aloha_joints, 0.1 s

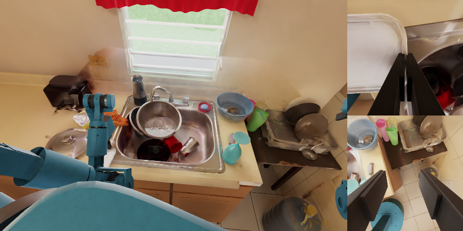R joints 165 -90 72 83 19 -124 -154, 626 -378 391, 51 5 -86, 0 -100 -6, 40. L joints -110 -105 74 -111 23 125 -76, 386 487 59, 1 0 -100, 98 18 1, 2. Torso joints 419. Base. Head 22 45. Camera 57 24 765, 67 25 -70, 37 -93 3
[-1.925, -1.831, 1.287, -1.936, 0.409, 2.173, -1.320, 0.02, 2.886, -1.568, 1.252, 1.441, 0.336, -2.159, -2.690, 0.55, 0.419, 0.000, 0.000, 0.000, 0.383, 0.785]

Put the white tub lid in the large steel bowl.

[-1.987, -1.830, 1.308, -1.891, 0.416, 2.192, -1.345, 0.00, 2.886, -1.568, 1.252, 1.441, 0.336, -2.159, -2.690, 0.54, 0.419, 0.000, 0.000, 0.000, 0.382, 0.784]
